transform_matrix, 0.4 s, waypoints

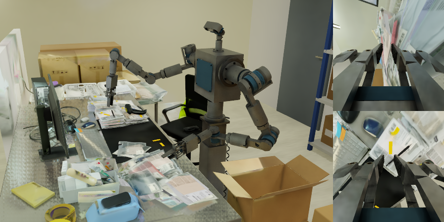R 598 -447 168, 12 -12 -99, -70 -72 0, 26. L 445 273 75, 95 23 -23, -18 -20 -96, 24. Camera 953 1672 886, -33 -88 -34, -94 35 0
right matrix: 0.706 -0.699 0.117 0.598 -0.689 -0.716 -0.118 -0.447 0.166 0.003 -0.986 0.168; gripper: 0.026
left matrix: 0.264 -0.184 0.947 0.445 -0.954 -0.197 0.227 0.273 0.145 -0.963 -0.227 0.075; gripper: 0.024

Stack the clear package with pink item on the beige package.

right matrix: 0.700 -0.704 0.117 0.597 -0.694 -0.710 -0.120 -0.448 0.167 0.003 -0.986 0.165; gripper: 0.027
left matrix: 0.263 -0.180 0.948 0.445 -0.954 -0.194 0.228 0.273 0.143 -0.964 -0.223 0.077; gripper: 0.000
